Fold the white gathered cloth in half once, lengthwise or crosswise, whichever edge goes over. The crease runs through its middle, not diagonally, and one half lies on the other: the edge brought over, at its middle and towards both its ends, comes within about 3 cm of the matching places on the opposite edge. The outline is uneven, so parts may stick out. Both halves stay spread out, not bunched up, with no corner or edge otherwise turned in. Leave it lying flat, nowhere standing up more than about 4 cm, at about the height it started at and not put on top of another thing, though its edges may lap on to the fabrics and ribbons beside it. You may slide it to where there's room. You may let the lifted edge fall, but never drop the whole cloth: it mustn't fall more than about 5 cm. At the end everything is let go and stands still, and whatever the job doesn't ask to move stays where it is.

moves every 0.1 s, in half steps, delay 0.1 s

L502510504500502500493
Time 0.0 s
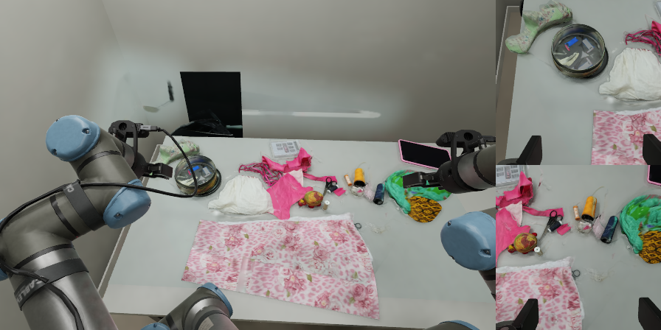C549 R620635352505588547600499493087 L436634361505588548600497495088

L504522511503504500493
L506530515503508500493
L508530516503508500500
L507528513503508500500
L507530513501506498500
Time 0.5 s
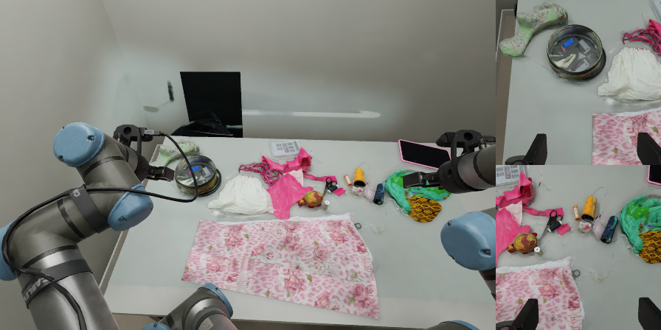C549 R620635352505588547600499493087 L437639364508587549599497490080

L507530513501506498500
L507526513501506498500
L507526513503506500493
L506528515503506500493
L506530515503508500493
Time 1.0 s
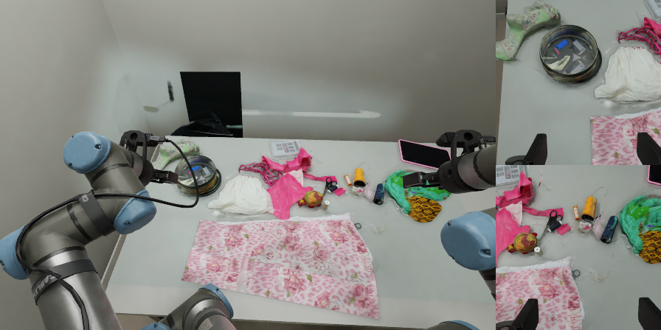C549 R620635352505588547600499493087 L439646366510586550599496486073

L506530515503508500500
L507530513503508500500
L506530515503506500500
L507530513501508498500
L506526512501506498500
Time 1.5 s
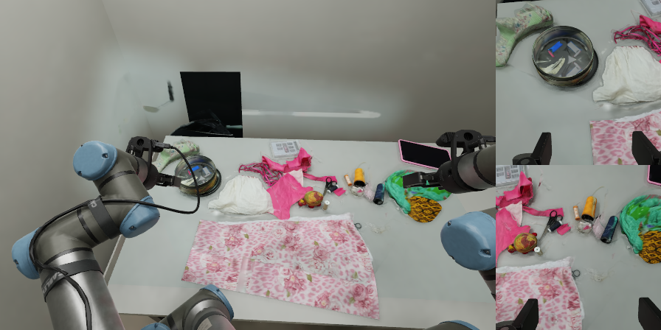C549 R620635352505588547600499493087 L440652370513585551598496480073

L506526512501506498493
L507528513503506500493
L509530515503508500493
L509530515503508500500
L506530515503506500500
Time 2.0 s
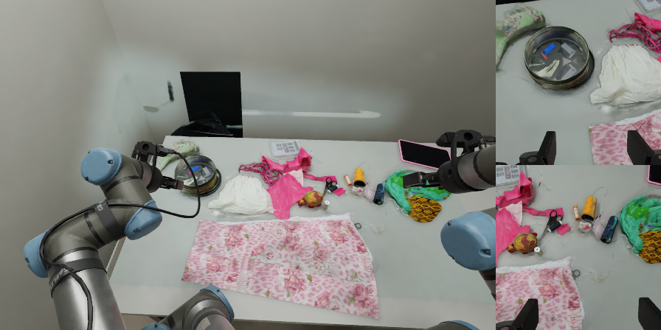C549 R620635352505588547600499493087 L441658372516584552597496476066

L506530515503506500500
L507530513503506500500
L507526513501506498500
L507526513501506498492
L507528513501508498492
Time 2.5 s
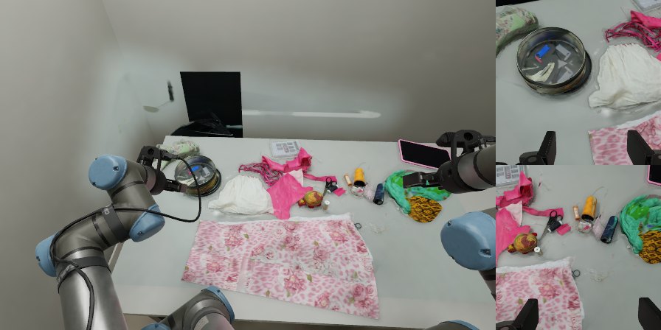C549 R620635352505588547600499493087 L442664375519583552596496471066

L507530513503508500493
L507530513503508500500
L507530513503506500500
L507530513503508500500
L509530515503506500500
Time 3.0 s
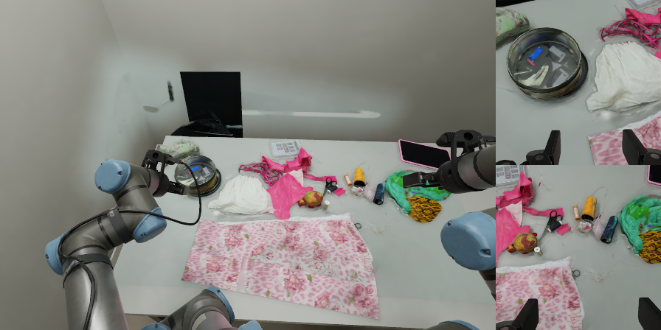C549 R620635352505588547600499493087 L444671378522582553594497466058

L507526513503506500500
L507526513501506498493
L506526512501506498493
L507530513501508498493
L507530513503508500500
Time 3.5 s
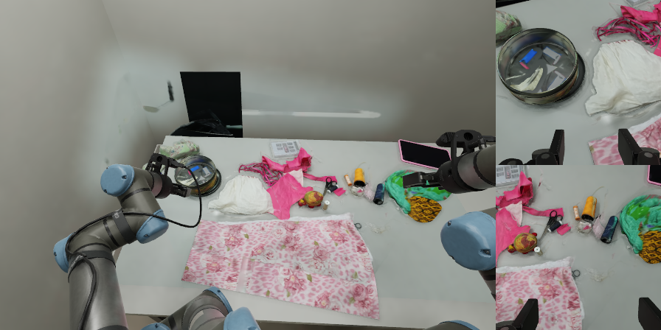C549 R620635352505588547600499493087 L445677381525581553592497461051

L507530513503508500500
L507530513503506500500
L509532515503506500500
L507526513503506500500
L507526513501506498493
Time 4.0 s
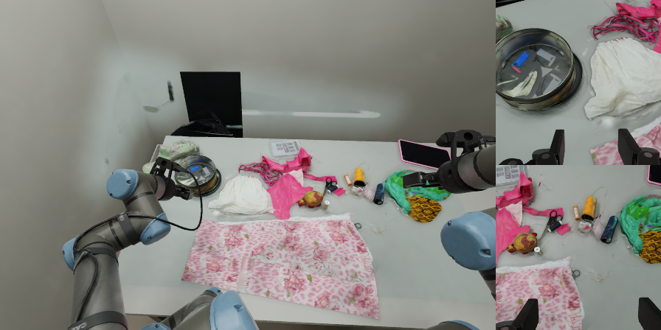C549 R620635352505588547600499493087 L446683384528580553590497457051

L506526512501506498493
L507532513501508498493
L509530512503508500500
L509530515504508498500
L509530515504506498500
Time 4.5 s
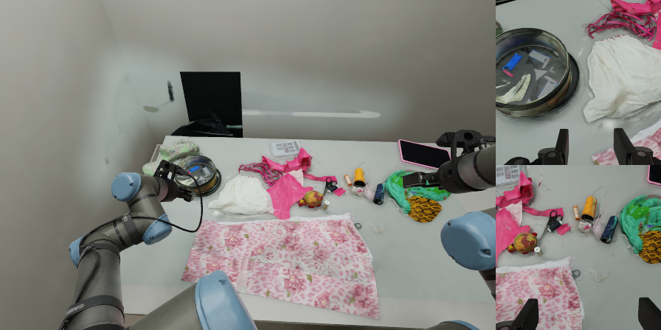C549 R620635352505588547600499493087 L448689387531579553588497452044

L507530513503506500500
L507526511502506501500
L507526511503506500493
L506528512501506498493
L507530513501508498493
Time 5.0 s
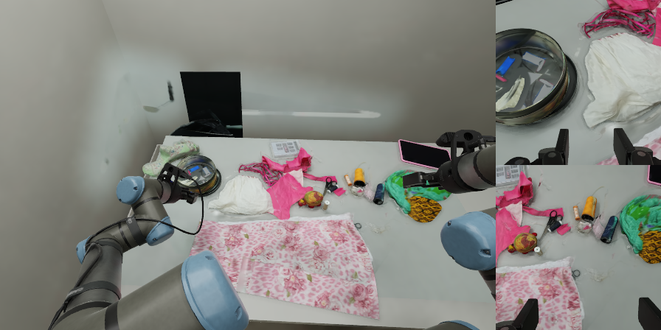C549 R620635352505588547600499493087 L449696390534578553586498448040

L506530515501508498500
L508528516503508500500
L508528516503506500500
L509530512503506500500
L507526511503506500500
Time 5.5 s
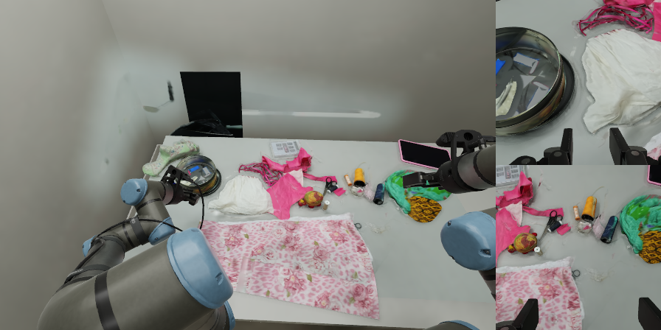C549 R620635352505588547600499493087 L451702393537577552583498444036

L507524511503506500493
L507520511503506500493
L505520509501504498493
L504518508501504498500
L504518508
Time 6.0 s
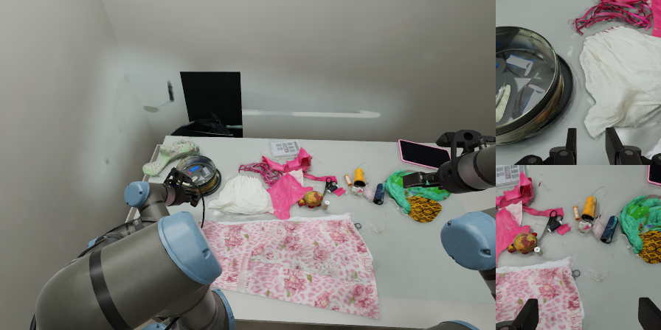C549 R620635352505588547600499493087 L452708395540576552580499441029

L504514508503504500500
L505512507
L503512505500504500500
L503512505500504500500
L503510505
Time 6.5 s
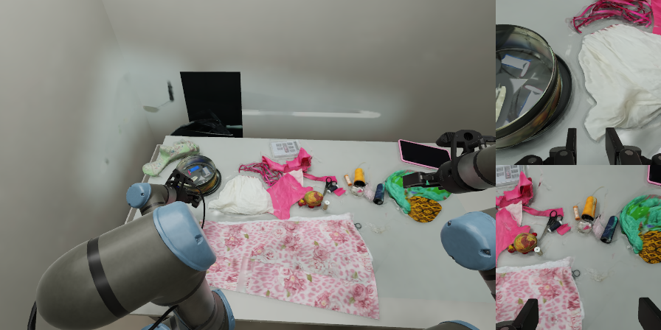C549 R620635352505588547600499493087 L452710396541575552579499439029

L503508505
L502508504
L502508504501502498500
L502506504
L502506504
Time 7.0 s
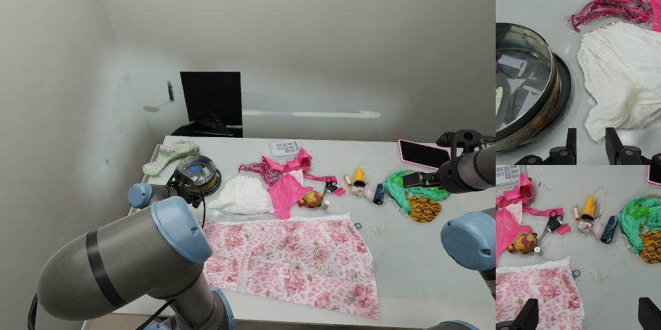C549 R620635352505588547600499493087 L453712397542575551578499437029

L500504503
L500504503502502501500
L502504504
L502506504
L502506504
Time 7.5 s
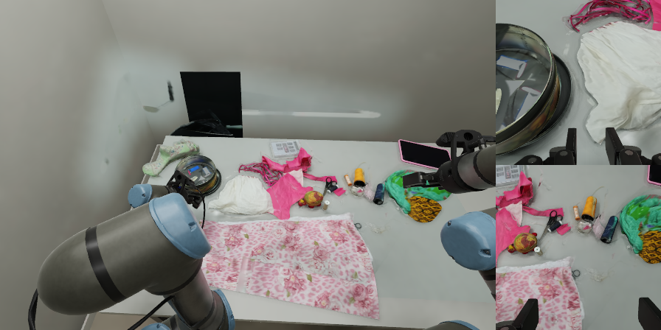C549 R620635352505588547600499493087 L453714398542575551577500437029

L500504503
L502504504500502500500
L502504504
L502506504
L500504503
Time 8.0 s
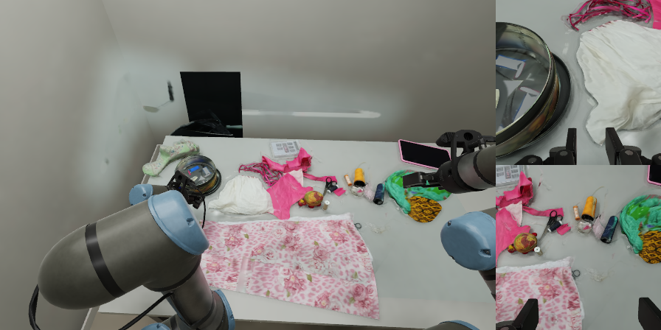C549 R620635352505588547600499493087 L453715398543575551577500436029

hold
hold
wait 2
L508508506
L511518511
L516526515
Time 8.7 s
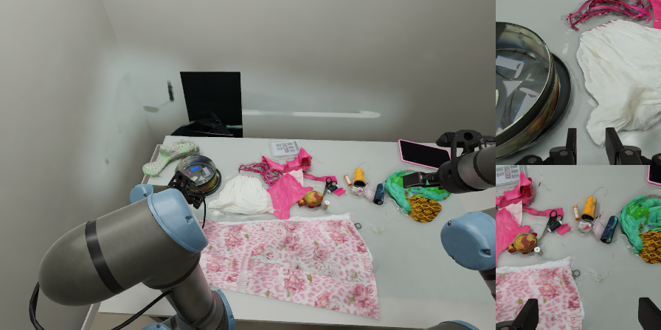C549 R620635352505588547600499493087 L454716400543574551577500436029

L513526515
L516524515
L515524517
L511518511
L511520511
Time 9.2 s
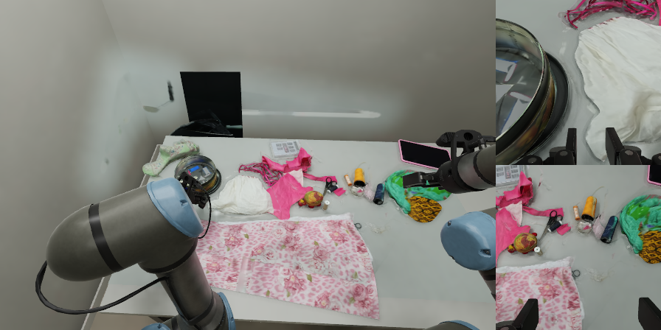C549 R620635352505588547600499493087 L458722403543574551577500436029

L511520511
L512522514
L510518513
L510516510
L510516510
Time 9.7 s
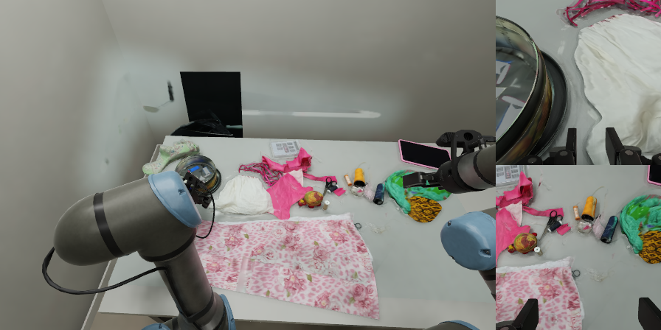C549 R620635352505588547600499493087 L460726406543574551577500436029

L507514508500502500500
L507514508
L505512507
L508510506
L503508505
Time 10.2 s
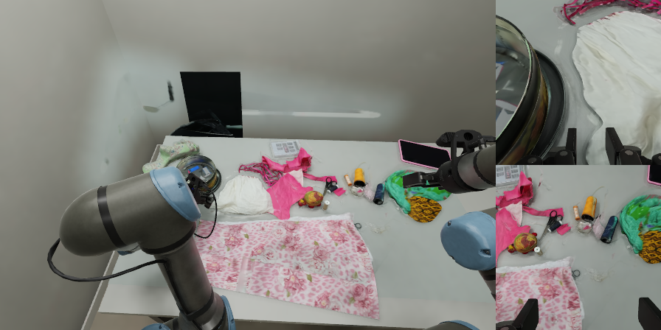C549 R620635352505588547600499493087 L462728407544574551576500435029

L505508504
L502508504
L503508502
L502508504
L502508504
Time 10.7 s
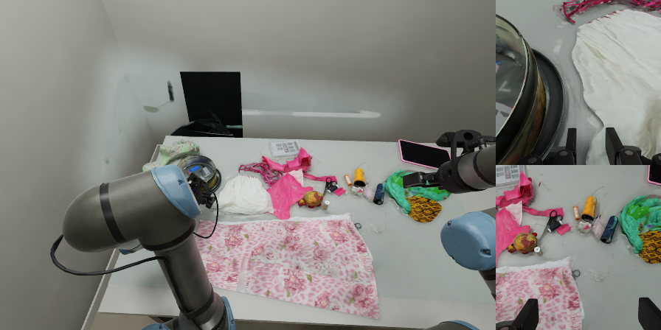C549 R620635352505588547600499493087 L463730408544574551576500435029

L502506504
L500506503
L502504501
L502506501
L502504501
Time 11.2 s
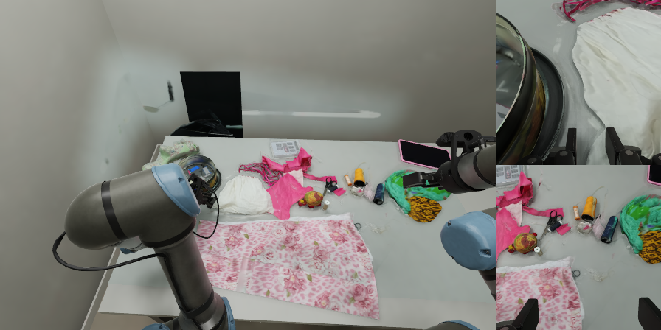C549 R620635352505588547600499493087 L463731409544574551576500435029

L500506503
L500504503
L500504503
L502504501
L502506501
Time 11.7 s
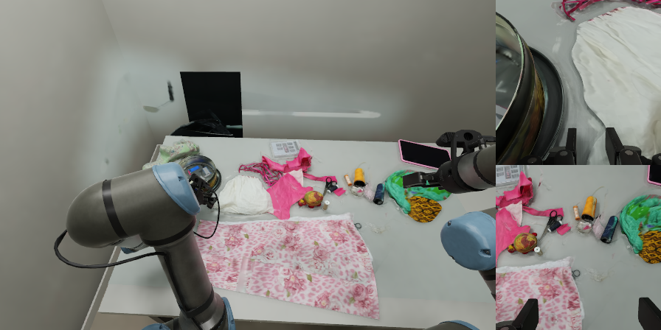C549 R620635352505588547600499493087 L464732409544574551576500435029

L502506501
L500506503
L500502503500500500471
L500502500500500500471
L500500500500500500472
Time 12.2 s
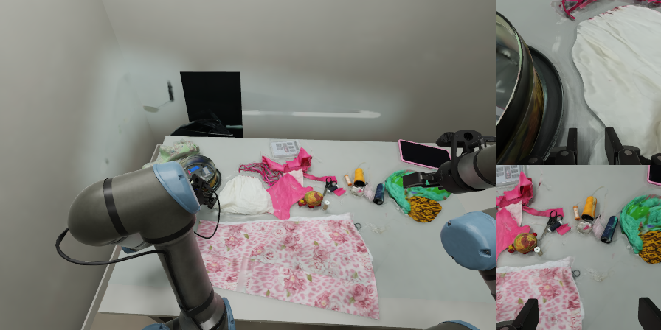C549 R620635352505588547600499493087 L464733410544574551576500435012

L500500500500500500488
L500500500500500500491
L500500500500500500491
L500500500500500500491
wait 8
L503490500488498506491
L504478501477496513491
L503472502475496513491
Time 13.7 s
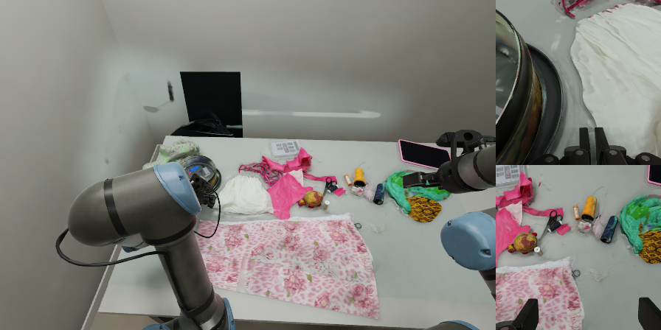C549 R620635352505588547600499493087 L464732409541579546577498436009

L503472502477494513491
L506472502477492513491
L510466503476492514491
L510468503477490513491
L510468503480488512491
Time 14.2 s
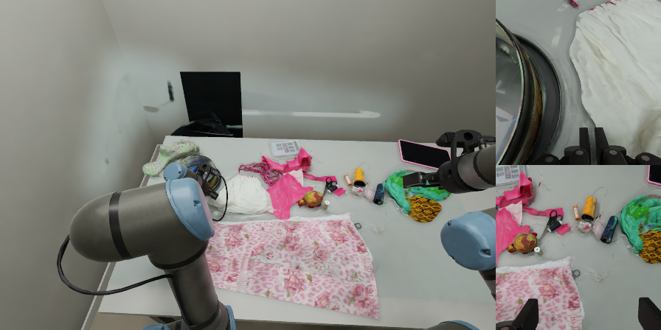C549 R620635352505588547600499493087 L466726410530590532580494441009

L512468501483488512491
L510472503484490510491
L512472501485490509491
L514472501487488510491
L517470501487486510491
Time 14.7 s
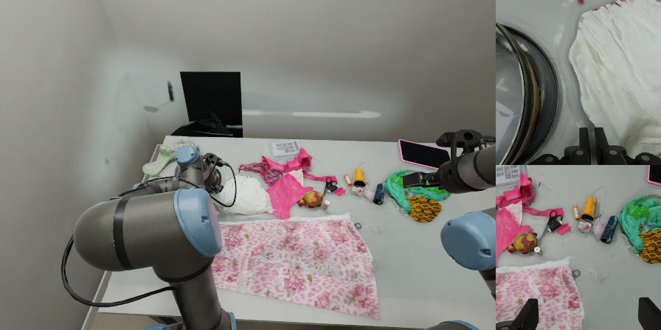C549 R620635352505588547600499493087 L469720410520595522586494449009

L517470501487486510491
L512478501492490507491
L513480500495490506491
L516478502494488508491
L522472502491484508491
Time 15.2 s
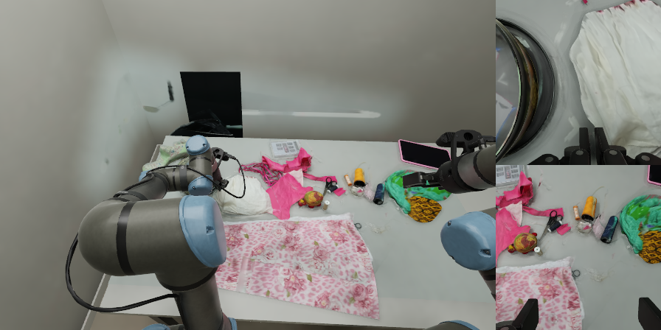C549 R620635352505588547600499493087 L472715410512598517591496458009

L522472502491484508491
L518482499492488507491
L520482500494488508491
L523484500494486508491
L526482500494482508491
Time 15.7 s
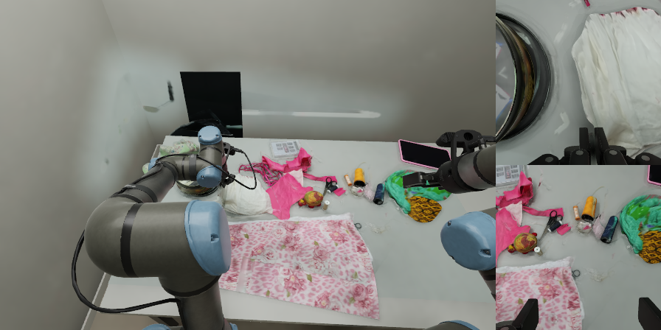C549 R620635352505588547600499493087 L477710410505599512595499469009

L527482501494484508491
L523484500495486509491
L526484500497486508491
L526488500497484508491
L530488501497482508491
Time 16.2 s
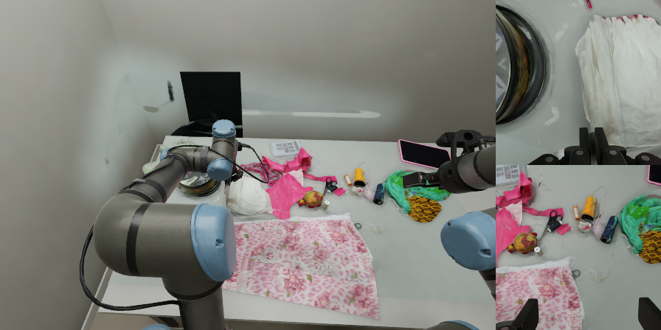C549 R620635352505588547600499493087 L482707410498600508598503479009

L530488501498484509491
L528488499498484509491
L530490498501484508491
L531494499501484508491
L534496499502484507491
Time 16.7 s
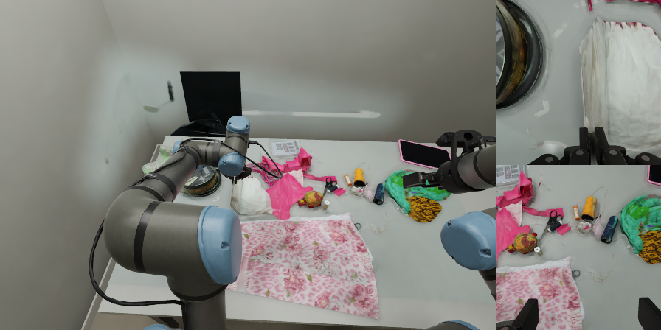C549 R620635352505588547600499493087 L490704410490599507599510493009

L533496500502484507491
L531496499502484507491
L530498501504484508491
L530500501504484508491
L531504499507484508491
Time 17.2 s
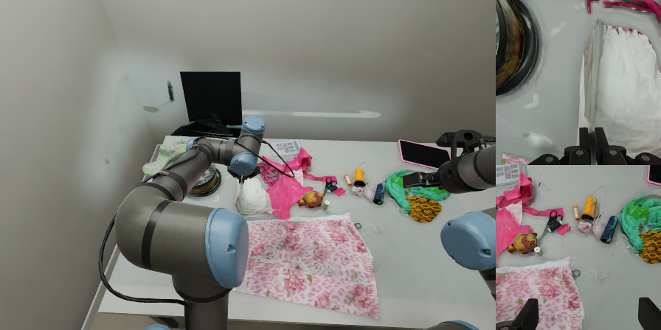C549 R620635352505588547600499493087 L496703410485599507599515505009

L532504498507484508491
L531504499507484508491
L531506499507486508491
L530508501507486508491
L531510499509486507491
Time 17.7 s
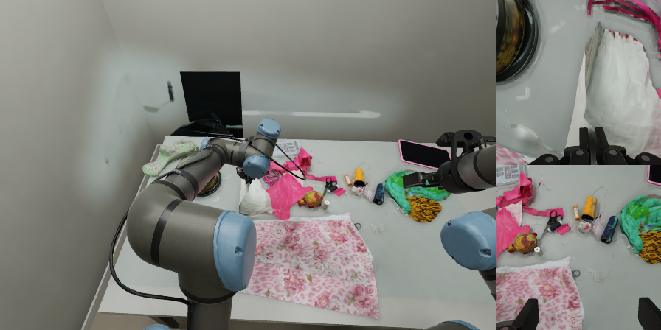C549 R620635352505588547600499493087 L504705409477597510596521518009

L531510499509486507491
L530510498509486507491
L528516497509488507491
L527516501511488509491
L527518498512490507491
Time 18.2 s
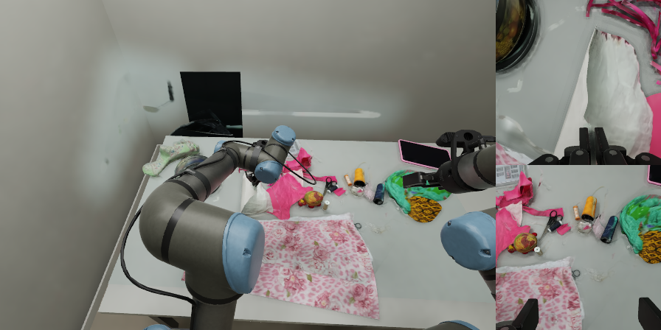C549 R620635352505588547600499493087 L511707409470594515592524530009

L527520498511488509491
L527518498512488507491
L518514499508492506491
L516512500509494505491
L516518500511494506491
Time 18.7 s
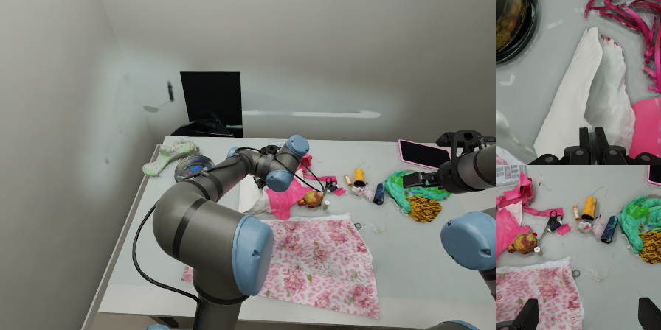C549 R620635352505588547600499493087 L515710409464591520588526539009

L521524499512492507491
L521526499512490507491
L521524496512490507491
L514516498511494506491
L511516499511496506491
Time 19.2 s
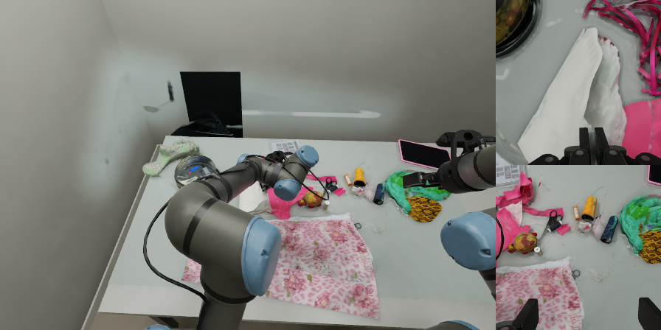C549 R620635352505588547600499493087 L520715408458587526584526547009

L508520499509496505491
L514524498512496504491
L511522499512496504491
L510520497511496506491
L508518499509496505491
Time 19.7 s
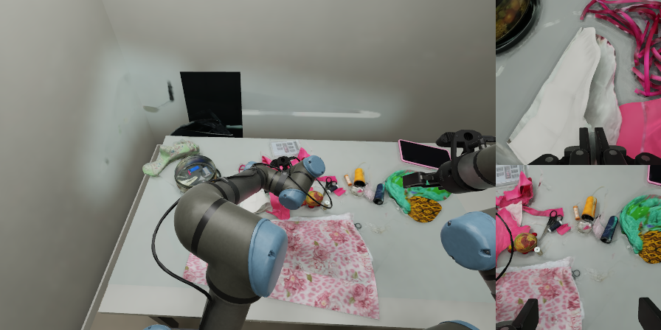C549 R620635352505588547600499493087 L522719408455584531582525551009

L508516499508498503491
L506512499506498502491
L502512497505498504491
L502512497505498504491
L504512498506500502491
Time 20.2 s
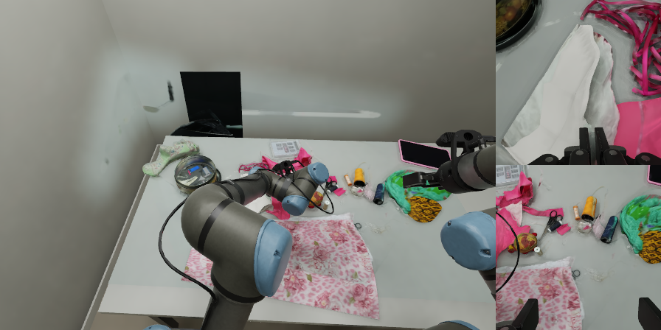C549 R620635352505588547600499493087 L524722408452581535580525554009

L503512500506500502491
L503512500
L503512500505498504491
L501510498
L501508498505500504491
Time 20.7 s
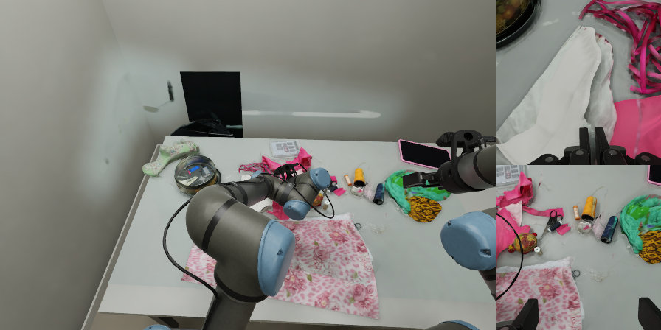C549 R620635352505588547600499493087 L525724408450578538580524555009

L501506498
L501508498503500502491
L501506498
L503506500
L501506498503500500491
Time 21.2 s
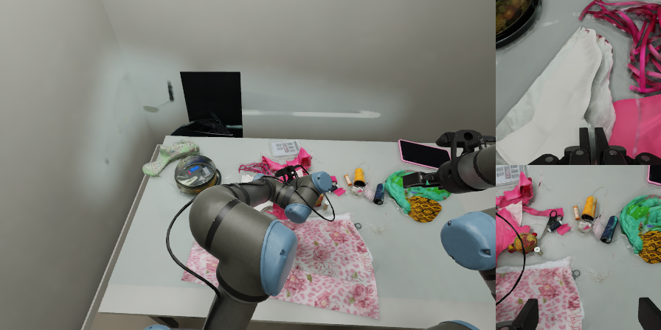C549 R620635352505588547600499493087 L525726408449577539579524556009

L500506500504500501491
L500506500
L503506500503498502491
L501508498
L503506500
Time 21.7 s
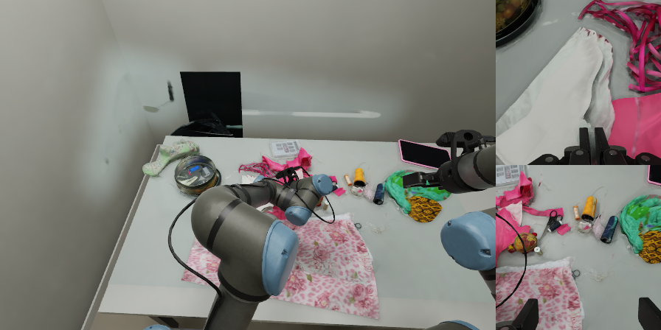C549 R620635352505588547600499493087 L526727408448575541579523557009

L500506500503500502491
L500504500
hold
hold
hold
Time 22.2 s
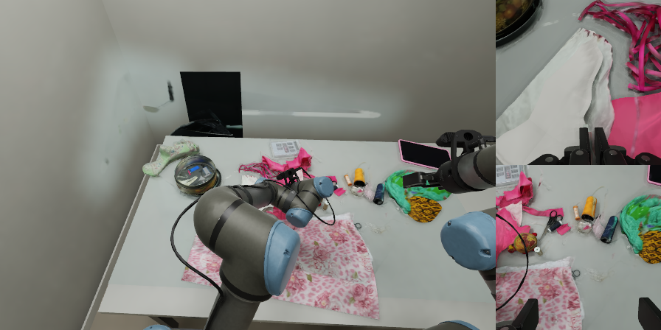C549 R620635352505588547600499493087 L526728408448574542578523558009

L501500498500500500514
L500500500500500500510
L500500500500500500510
hold
hold
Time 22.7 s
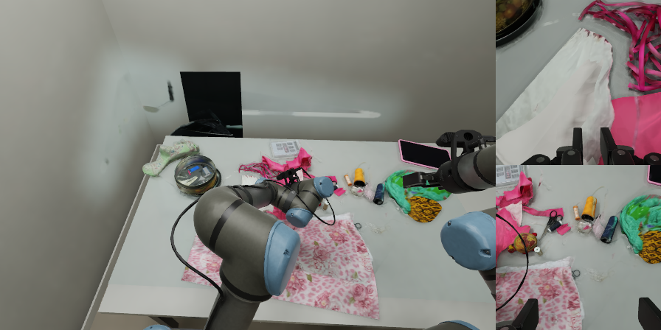C549 R620635352505588547600499493087 L526728408448574542578523558019

hold
hold
hold
hold
hold
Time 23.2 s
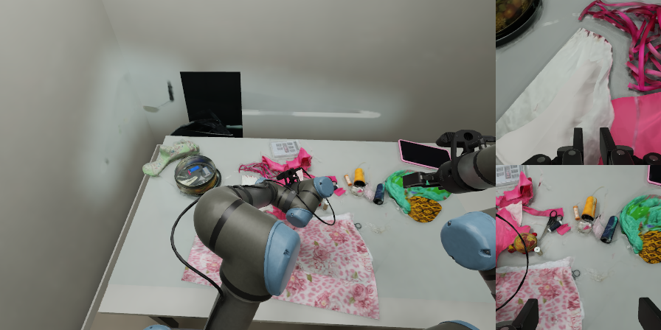C549 R620635352505588547600499493087 L526728408448574542578523558019

hold
L500496500500500500513
L500492500500500500513
L505482497500500500509
L511472493
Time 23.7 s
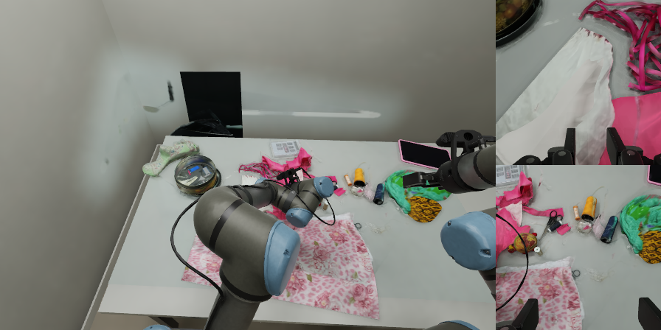C549 R620635352505588547600499493087 L525727408448574542578523558032

L516466490
L517466488
L516468490
L517466491
L516466492
